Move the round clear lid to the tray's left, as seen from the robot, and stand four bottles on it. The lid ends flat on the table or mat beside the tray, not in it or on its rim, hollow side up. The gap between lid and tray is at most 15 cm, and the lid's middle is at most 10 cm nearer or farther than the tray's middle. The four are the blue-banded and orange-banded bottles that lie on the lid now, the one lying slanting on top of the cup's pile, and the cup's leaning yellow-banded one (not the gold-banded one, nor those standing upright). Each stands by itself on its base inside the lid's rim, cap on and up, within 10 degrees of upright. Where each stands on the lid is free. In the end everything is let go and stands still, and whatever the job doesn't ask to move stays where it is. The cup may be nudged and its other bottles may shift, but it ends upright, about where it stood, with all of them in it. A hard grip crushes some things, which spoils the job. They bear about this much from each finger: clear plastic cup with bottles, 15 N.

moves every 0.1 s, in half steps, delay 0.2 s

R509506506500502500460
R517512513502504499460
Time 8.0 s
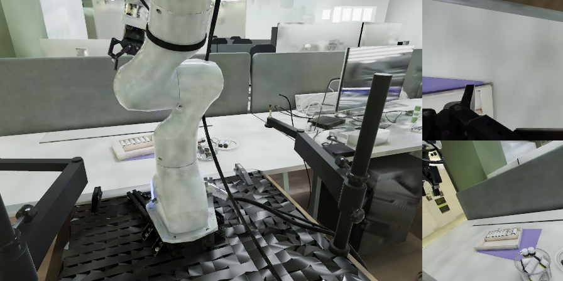C522 R427533490480597484412475460083e485446391

R539528525501510497460
R557542540502514496461
R557542540504512495470
R563546546503514493479
R567548548505512492488
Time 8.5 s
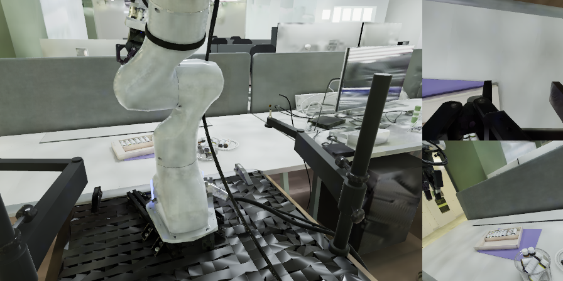C522 R431536492480597484410475464049e484446392

R575552553505514492500
R561542542506510494500
R561544542504510495500
R565546545505512492500
R573550551505512492500
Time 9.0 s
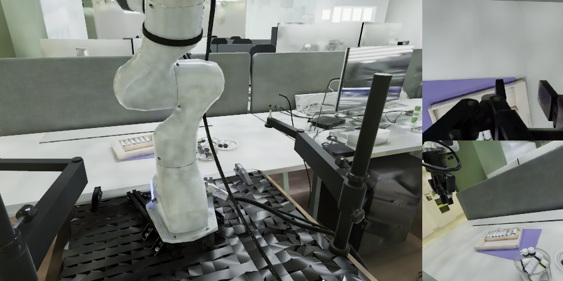C522 R442545500482597486406478473032e482445397

R560542541505510492500
R563544541505510492500
R565546545505510492500
R573550551505512492500
R563542541504510495500
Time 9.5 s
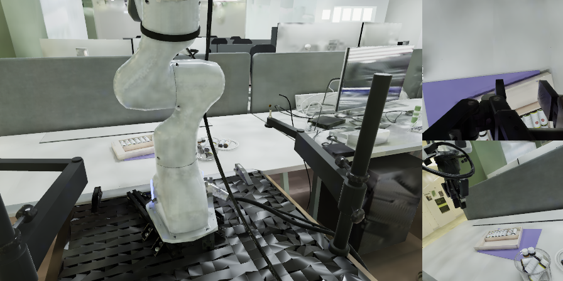C522 R452552507484598489404482481032e480444403

R564544543503510493500
R567544548505510492500
R574546556505512492500
R561536547505508492500
R565538549503508493500
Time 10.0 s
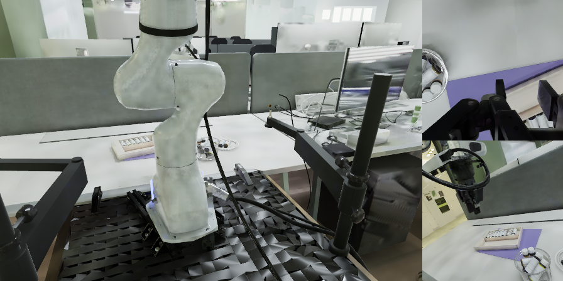C522 R463561513485598491402484490032e479443411

R567540553503510493500
R576546559504512491500
R564538550503508493500
R565540552503508493500
R567542553503510493500
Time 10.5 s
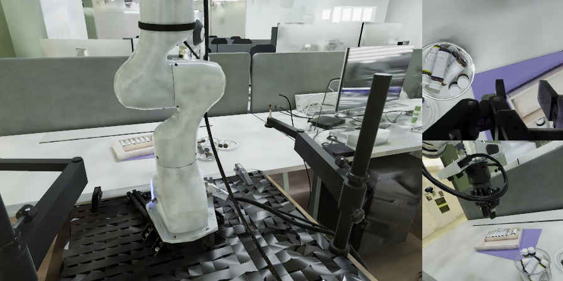C522 R473568520487599493401487499032e478444420

R573546558505512492500
R561538550503510493500
R562540551503510493500
R561542554504512495500
R570548560504514495500
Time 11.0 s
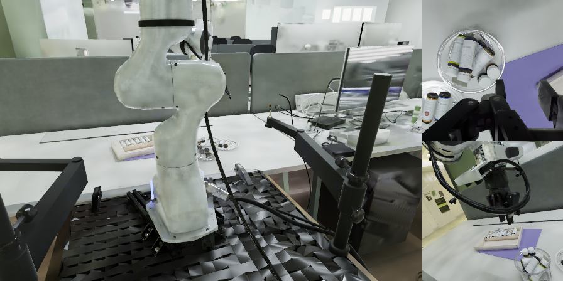C522 R484576527491599495401491506032e477446431

R556538550503512498500
R558542553503512498500
R560544557505512497500
R568548562505514497500
R556538550505512497500
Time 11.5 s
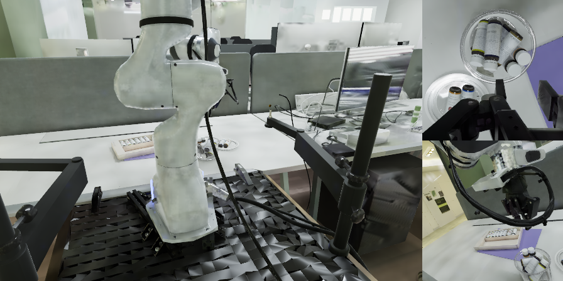C522 R495583534494600496401495514032e477450441

R560542552503512498500
R562544556504512495500
R567544560504514495500
R557538552505510497500
R551536549505510497500
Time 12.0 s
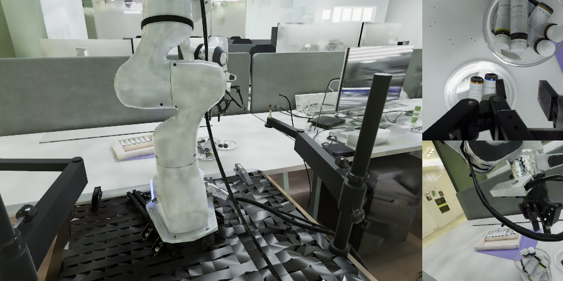C522 R505591541497600497403497523032e477455452

R544532546505510497500
R539526542504508500500
R536522536504508500500
R533518534504508500500
R528514530504506500500
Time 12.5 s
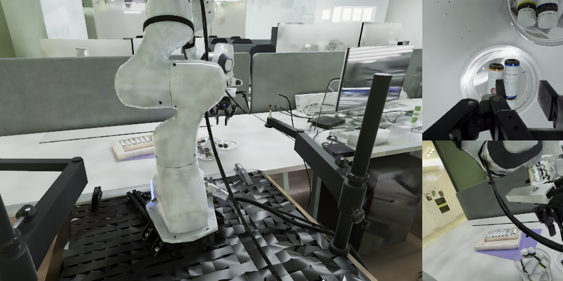C522 R513597546499600498404500529032e478461460

R522512529504504500500
R520510525504504500500
R520510525504506500500
R520510525504506500500
R518506522504506500500
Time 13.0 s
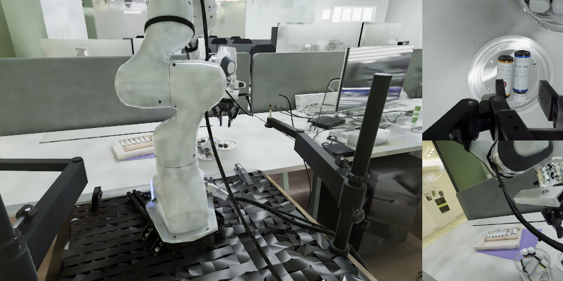C522 R517600549500600498405500531032e479464464

R513504518504504500500
R509502515
R507500515
R506498513
R506498513
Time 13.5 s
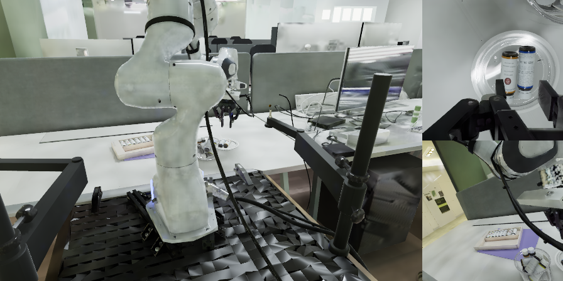C522 R518602550500600498405501532032e480465465

R506498510
R504500507
R502500503
hold
hold
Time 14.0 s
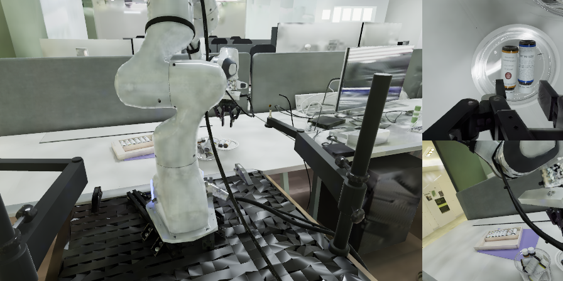C522 R519601552500600500406500533032e480466466

hold
R506508499
R513518499
R530540496
R546560495
R538552498
R539562499
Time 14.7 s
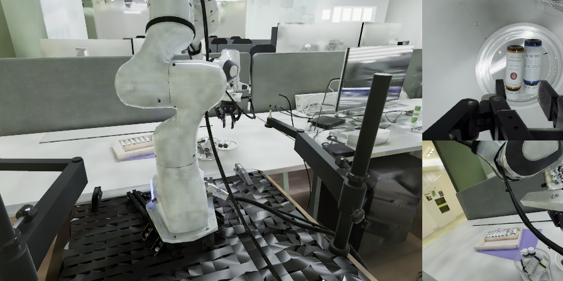C522 R522604552500600500406500534032e481467467

R539568502501494502500
R531560505501494502500
R528566504
R524570504
R513564506
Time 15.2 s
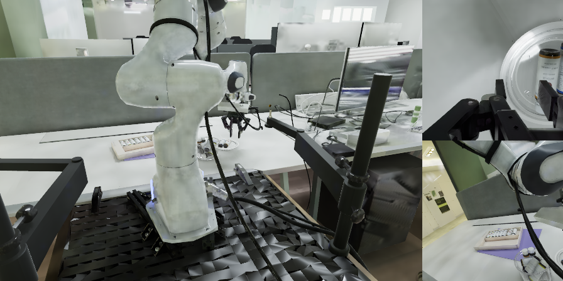C522 R530616550500600499406500534032e485474473

R505556509
R501540509
R498524508
R497510507
R497502507
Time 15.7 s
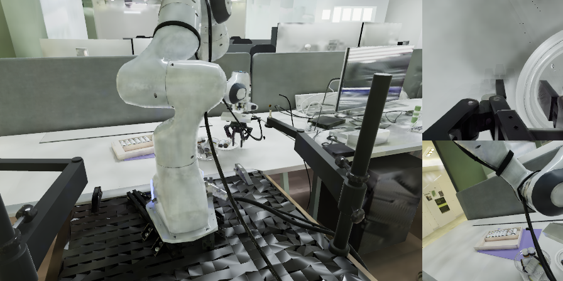C522 R532626550500600499406501534032e488481477

R496498505
R498498504
R497500502501496502468
R497500502501496502468
R497500502501496502471
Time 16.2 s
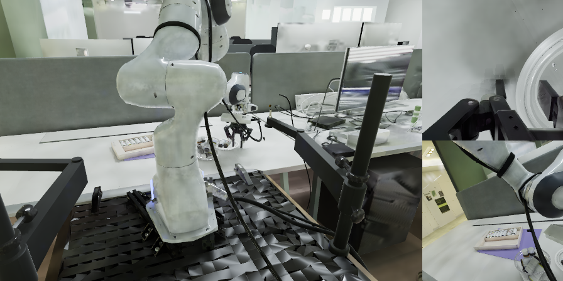C522 R532627550501600499406501534032e488482478

R497500499500498500480
R499500498500498500489
R500500496
R500490496
R500480496
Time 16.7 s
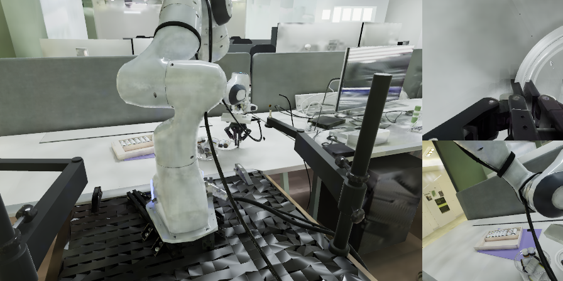C522 R532627551500600500405500532004e488482478

R500456496
R500432496
R499424494
R497426488
R492442479
R490460476493500500497
R491472473493500500497
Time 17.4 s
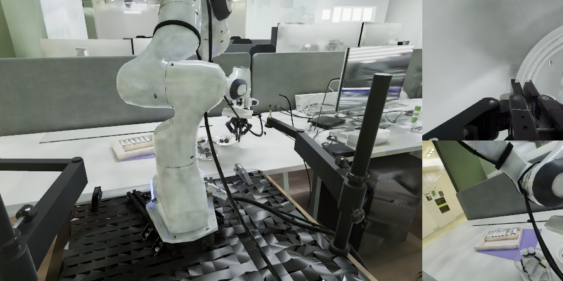C522 R533620554500600503405499532003e488479476

R492480475493498500497
R493480476493498500497
R494480478493498500497
R494480483493500500497
R494482487
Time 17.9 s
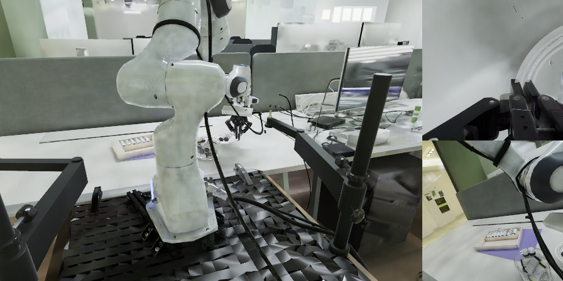C522 R533618553500600502405499532003e488477475

R496490493
R498496497
hold
R503506501
R502506503
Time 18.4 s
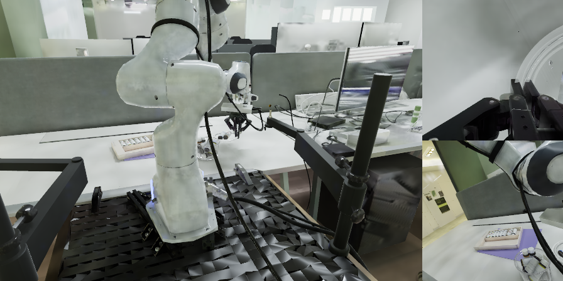C522 R532615550499600500405500532003e486474473

R503504505
R503504505
R503504505
R503504505
R503504505
R503504505
R503504505
R503504505
R503504505
R503502505
hold
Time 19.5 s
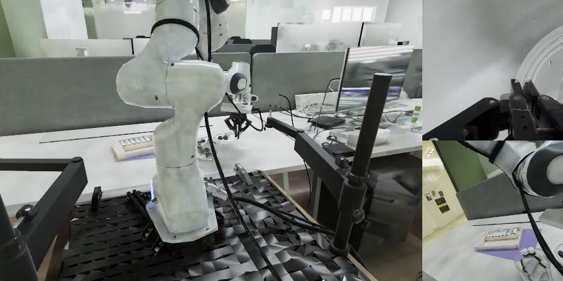C522 R532616550500600499405500532003e486475473

hold
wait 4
R494492506
R488482515500502500497
R470462532500506500497
R451444546500508500497
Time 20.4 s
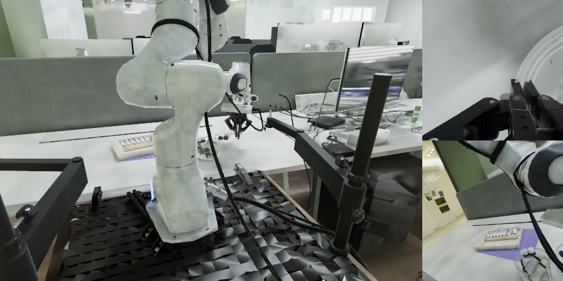C522 R532616551500600500405500533003e486475474

R429438546500510500497
R415436538500512500497
R419446521498512501497
R415462503498512501497
R412474486498512501497
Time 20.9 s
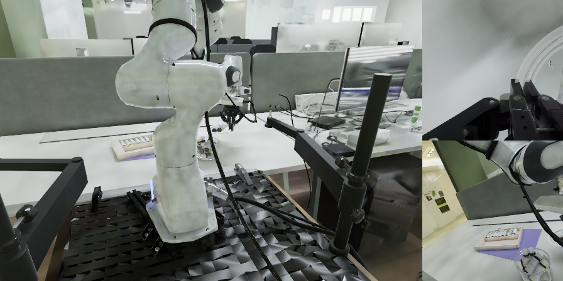C522 R523608560500600501407500538003e482474473

R405484476498512501497
R401490464498510501497
R399490461498510501497
R401490460500510500497
R425488466502508499497
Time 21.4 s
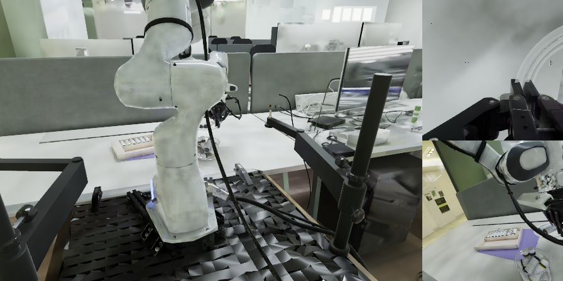C522 R506606561500600500410500544003e475471471

R426490468503508498497
R424490467503510498497
R415492465503512498497
R429492468503508498497
R426492468503508498497
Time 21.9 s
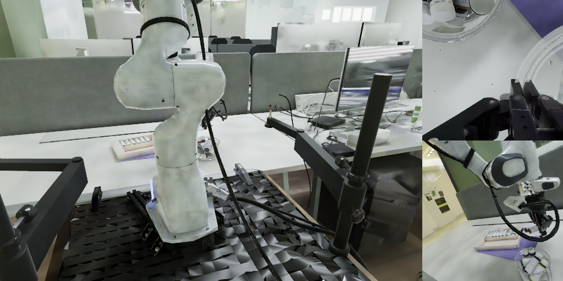C522 R490606558499600498413500550003e468469468

R425492469503508498497
R416492467504510500497
R431490472506508499497
R427492469506508499497
R423492470504510500497
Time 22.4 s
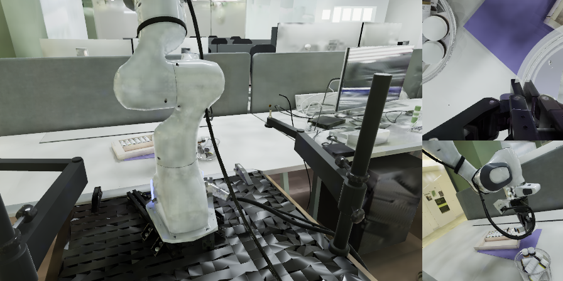C522 R475607554500600498416501554003e462467466

R415492468504510500497
R431492472504508500497
R428492471504508500497
R426492470504510500497
R417492468504510500497
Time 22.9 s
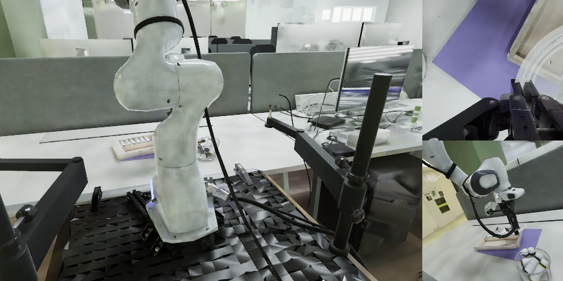C522 R462608552500600498419501558003e457466463

R432492473504508500497
R428492471504508500497
R427494472504510500497
R417494471504510500497
R433494475504508500497
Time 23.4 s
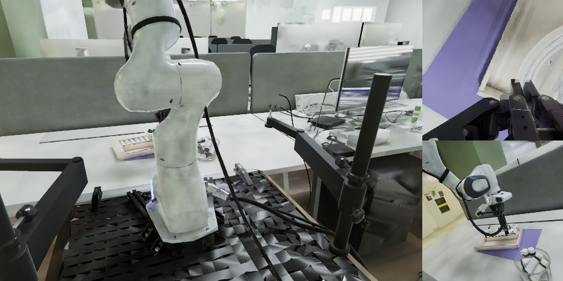C522 R446608548500600498422502563003e451466461

R429496476505508501497
R427496477505510501497
R417498476504510500497
R431498479503508501497
R425500480503508501497
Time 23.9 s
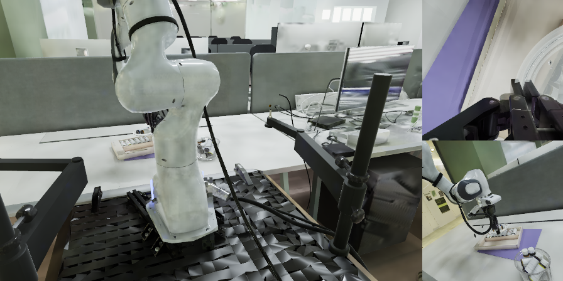C522 R432608544500600498426501568003e446466458

R421502482503508501497
R412504483503510501497
R426504487503508501497
R422508484503508501497
R421510482502510499497
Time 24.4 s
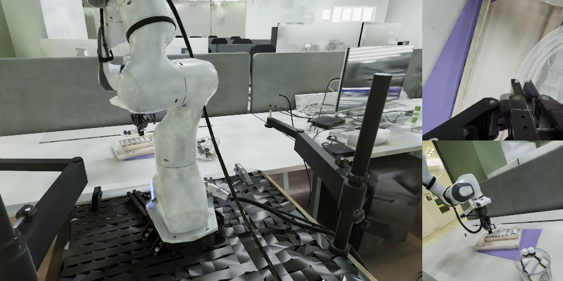C522 R417608541500600499430501571003e441467455

R413512480500510500497
R429512483500508500497
R425514478500508500497
R423516474500510500497
R414518471498510501497
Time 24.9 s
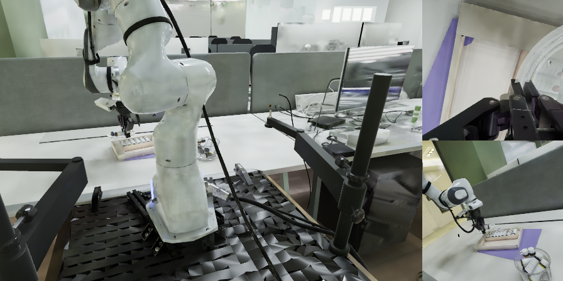C522 R403609537500600501434500575003e435469453

R429516476498508501497
R427518472497508499497
R423520470497510499497
R415520465497512499497
R427518469498510501497
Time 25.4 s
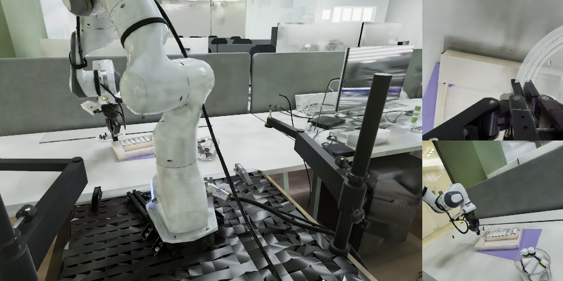C522 R389612533500600501438499578003e429472451

R425520469498508501497
R422520468497510502497
R414522466497512502497
R431518472497510502497
R433522471497508502497
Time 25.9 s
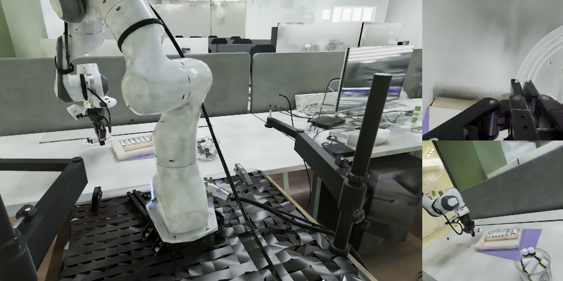C522 R376615528501600501442499582003e424476449

R439524474497508502497
R442526474497508502497
R454520479497506502497
R463524482497506502497
R472526484495506503497
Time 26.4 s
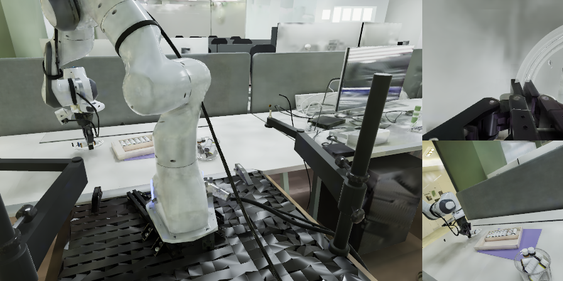C522 R365618524501600502446499584003e419481447

R477528486495504503497
R481522488495504503497
R484522489495504503497
R487520489495504503497
R487520489495504503497
